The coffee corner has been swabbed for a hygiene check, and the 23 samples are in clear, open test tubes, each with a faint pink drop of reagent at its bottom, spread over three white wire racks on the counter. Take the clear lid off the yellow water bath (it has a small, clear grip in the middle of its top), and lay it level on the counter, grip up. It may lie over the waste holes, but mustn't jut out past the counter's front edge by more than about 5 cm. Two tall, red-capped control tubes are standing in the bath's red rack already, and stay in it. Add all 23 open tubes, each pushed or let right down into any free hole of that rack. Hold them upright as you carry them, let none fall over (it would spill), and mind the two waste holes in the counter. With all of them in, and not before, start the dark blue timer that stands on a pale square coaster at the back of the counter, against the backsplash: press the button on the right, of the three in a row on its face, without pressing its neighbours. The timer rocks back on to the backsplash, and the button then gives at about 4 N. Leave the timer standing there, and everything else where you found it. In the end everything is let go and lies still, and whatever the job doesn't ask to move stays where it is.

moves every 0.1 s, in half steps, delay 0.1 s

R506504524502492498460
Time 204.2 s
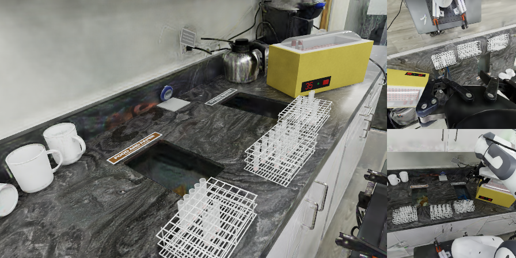C530 R586518422480597489424477439088e667458330

R514506547504486496460
R525514594509470491460
R534516636513460487460
R541518669515450483468
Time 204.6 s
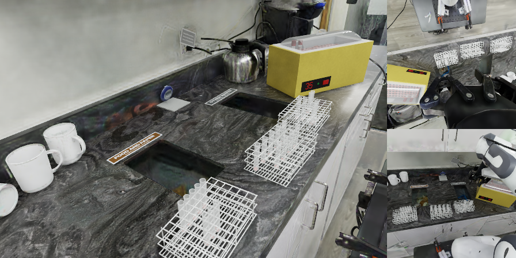C530 R588520428483598490428481433062e665457333

R542520687515444481477
R542520693516440479487
R543520695516438477500
R542518687516434493500
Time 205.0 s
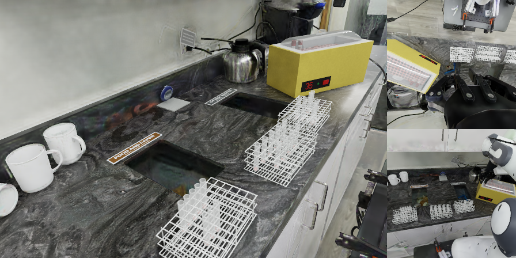C530 R596524452492600496447492415034e655453347

R539514678513432509500
R541512667508430527500
R542508659505430540500
R542508657504428548500
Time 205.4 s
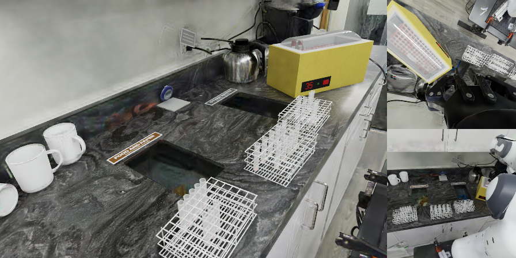C530 R603528475486599498478495403035e645453362

R544508655504426548500
R539512644501426546500
R534514636503428544500
R527524622503440536500
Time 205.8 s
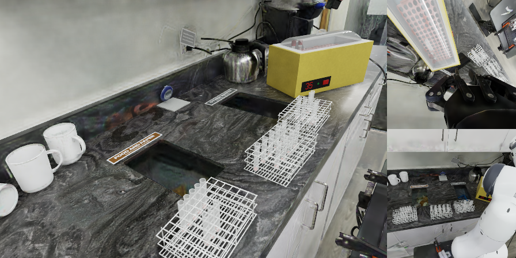C530 R610530493462592491513495401035e636458381

R522530613500450530500
R517534595499466520500
R514534583499478514500
R511526565499486508500
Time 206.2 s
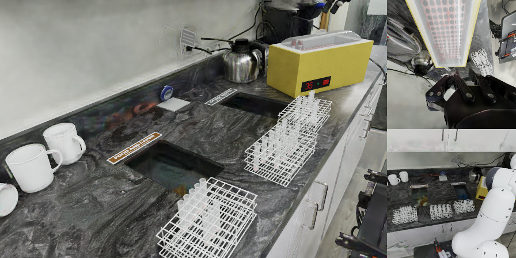C530 R614535507450585482533499406035e633471402

R506518554499490508500
R505508542500492506500
R505504534500492506500
R504500526500492506500
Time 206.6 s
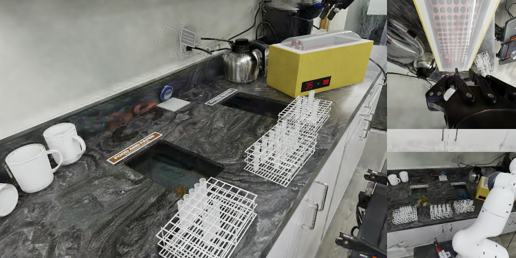C530 R616541514449583479535499406035e635480411

R501498520500494506500
R501496518500494506500
R501494514500494506500
R499492512500496506500
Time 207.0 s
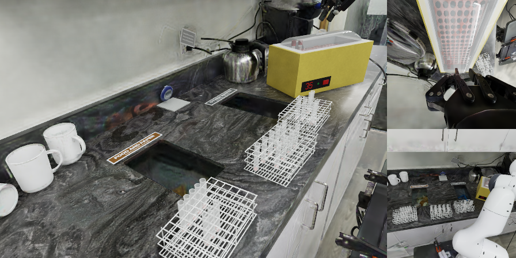C530 R616542516448583479536499407035e636483414

R499490508500496504500
R498488506502496504500
R498488504500496504500
R498488504500496504500
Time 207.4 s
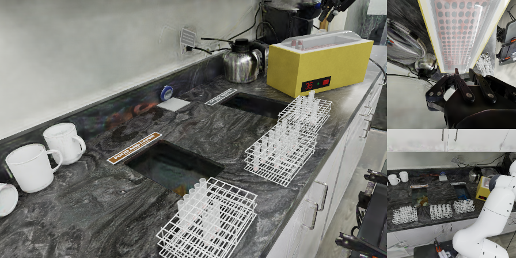C530 R616542517448583479537499407035e637485415

R500490504
R500496504
hold
hold
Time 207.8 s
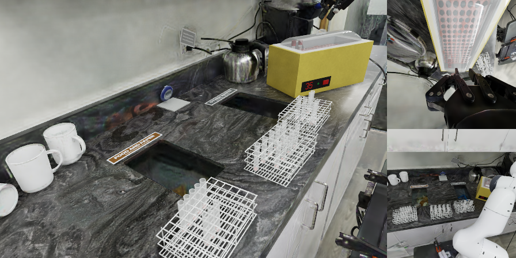C530 R616541517447582478538499407035e637486416

hold
hold
hold
hold
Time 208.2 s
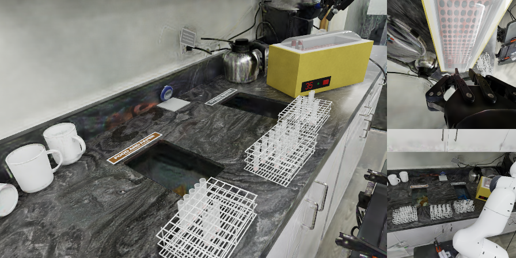C530 R616541518447582478538499408035e638486417

hold
R498512500
R496526502
R494538502
R494548504
R496548504
R496546504
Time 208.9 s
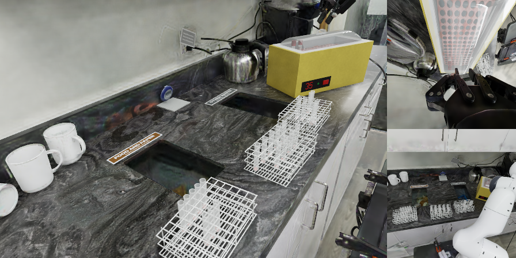C530 R616545518447582476539499408035e637487418

R496536502
R496530502
R496524500
R496522500
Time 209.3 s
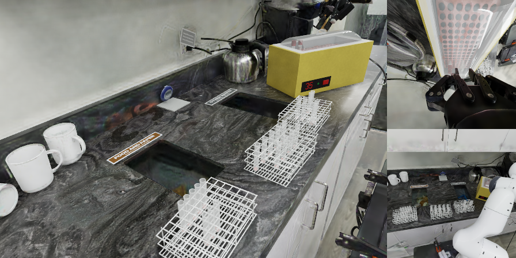C530 R616550518447581476539498408035e637488418

R496520500
R496518500
R496514500
R496512500
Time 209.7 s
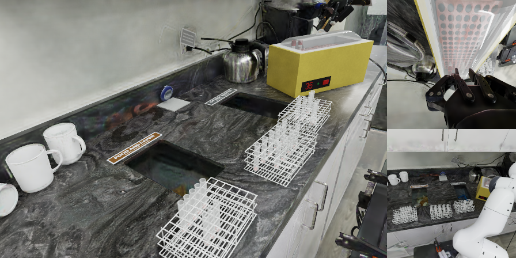C530 R616551518447581476539499408035e637489418

R496512500
R496510500
R496508496
R498502494
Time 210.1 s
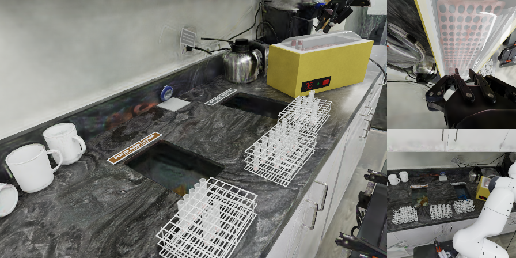C530 R615553519447582477539499408035e636488418

R502496494
R504492494
R506494494
R504496496
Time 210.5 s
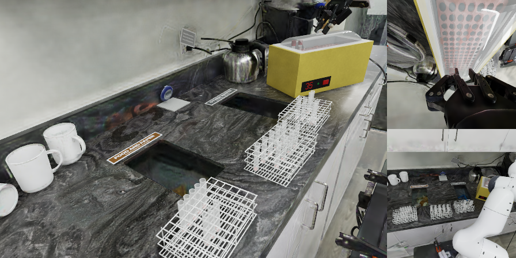C530 R615553519446581478538500407035e636487417

R504500498
hold
hold
hold
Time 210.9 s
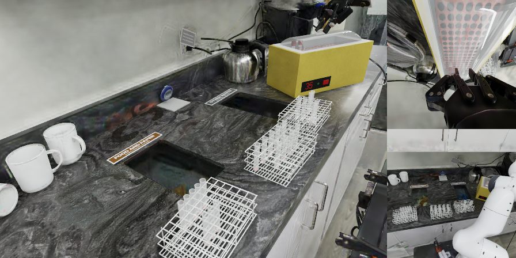C530 R615553518446582478538500407035e636487417

hold
hold
R500500502502502500464
R500500502500502500464
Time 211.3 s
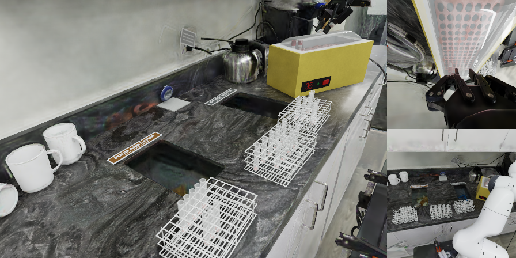C530 R615553518447582478538500407033e636487417

R500500500500502500468
R498498500500500500477
R498498500500500500486
R498498500500500500493
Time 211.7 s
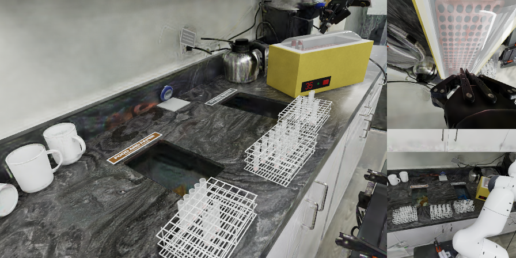C530 R615553518447582478538500407007e636486417

R500498500500500500493
R500498500500500500493
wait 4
R500478500
R500456500
R498434496
R493418490
R474428470496506500493
